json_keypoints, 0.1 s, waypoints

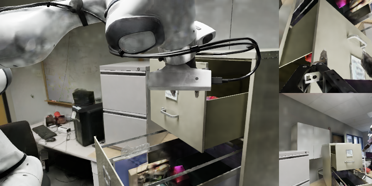R 355 -366 659, 67 12 -73, -21 98 -3, 65. Camera -182 -556 795, 81 54 -23, 55 -84 -3
{"arm": {"points": [274.5, -380.2, 747.3, 363.4, -407.4, 660.2, 345.8, -323.8, 658.0]}}

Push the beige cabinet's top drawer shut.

{"arm": {"points": [305.8, -353.7, 733.3, 396.7, -381.7, 648.7, 380.9, -298.4, 646.7]}}
